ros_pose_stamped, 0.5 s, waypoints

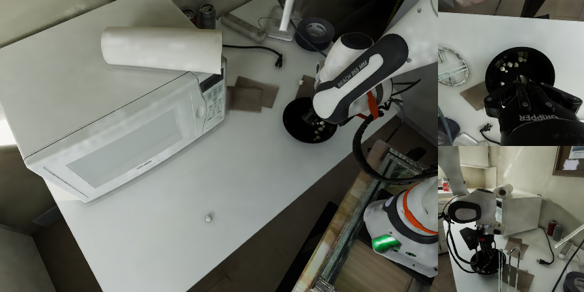R 338 -162 57, -1 1 -100, 21 98 1, 14. Camera 277 420 864, 28 -35 -89, -79 -61 0
pose: {position: {x: 0.3384, y: -0.1624, z: 0.0572}, orientation: {x: -0.104, y: -0.995, z: -0.005, w: 0.004}}
gripper: {position: 0.0143}

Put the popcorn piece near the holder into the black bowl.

pose: {position: {x: 0.3471, y: -0.1687, z: 0.0349}, orientation: {x: -0.103, y: -0.995, z: 0.000, w: -0.002}}
gripper: {position: 0.0439}
